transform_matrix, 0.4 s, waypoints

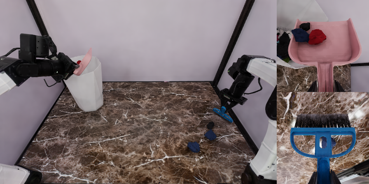R 321 -411 149, -15 19 -97, -79 -61 0, 17. L 382 281 352, 82 -27 -50, 22 -66 72, 23. Camera -158 -3 676, 76 1 -65, 1 -100 -1
right matrix: 0.591 -0.794 -0.146 0.321 -0.769 -0.608 0.195 -0.411 -0.243 -0.003 -0.970 0.149; gripper: 0.017
left matrix: 0.522 0.217 0.825 0.382 0.701 -0.660 -0.270 0.281 0.486 0.719 -0.496 0.352; gripper: 0.023

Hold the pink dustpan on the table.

right gripper: 0.002
left matrix: 0.420 0.292 0.859 0.401 0.907 -0.105 -0.408 0.285 -0.029 0.951 -0.309 0.409; gripper: 0.000
